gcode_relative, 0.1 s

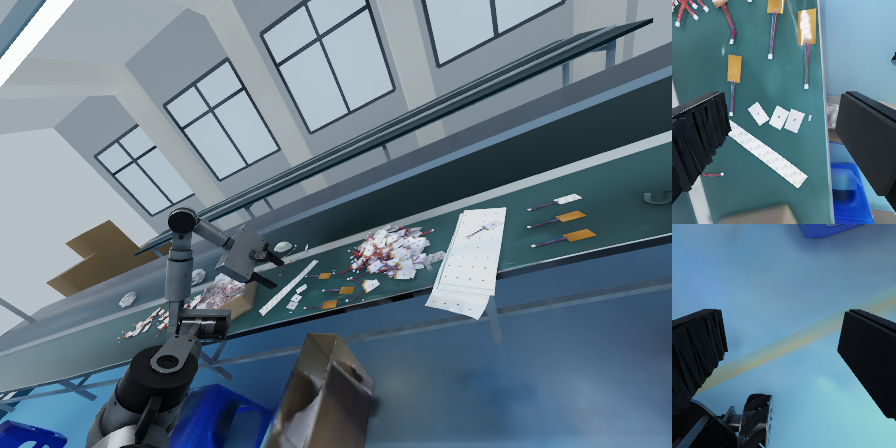R 494 -392 -382, 27 2 -96, 2 -100 -2, 72. L 625 637 173, 27 -11 -96, -92 -31 -23, 72. Base. Head 41 34. Camera 360 15 516, 63 65 -42, 49 -76 -43

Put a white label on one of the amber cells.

M100 (base) 4.3 -2.8 -0.4
